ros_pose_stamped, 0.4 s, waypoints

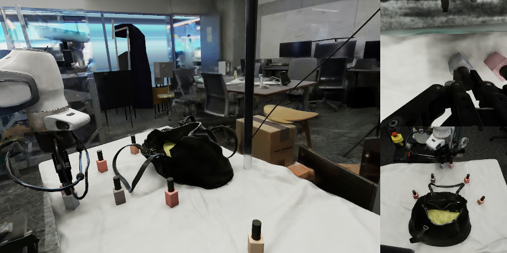R 318 152 70, 0 0 -100, 0 100 0, 17. Camera 322 -468 395, 51 80 -32, 83 -55 -5
pose: {position: {x: 0.3175, y: 0.1522, z: 0.0699}, orientation: {x: 0.002, y: -1.000, z: -0.001, w: 0.001}}
gripper: {position: 0.0168}

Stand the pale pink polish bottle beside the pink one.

pose: {position: {x: 0.3158, y: 0.1511, z: 0.0709}, orientation: {x: 0.001, y: -1.000, z: 0.000, w: 0.001}}
gripper: {position: 0.0498}
